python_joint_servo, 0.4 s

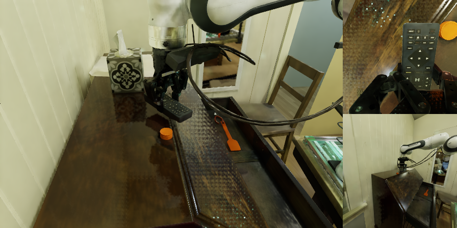R joints 0 24 7 -75 -4 102 52, 690 64 435, 1 -2 -100, 69 72 -1, 53. Camera 643 598 744, 6 -84 -54, -100 -7 0
arm.servo_j([0.004, 0.427, 0.127, -1.317, -0.078, 1.773, 0.913])
arm.gripper.move(0.053)

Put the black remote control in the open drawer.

arm.servo_j([0.005, 0.440, 0.128, -1.286, -0.067, 1.742, 0.903])
arm.gripper.move(0.013)
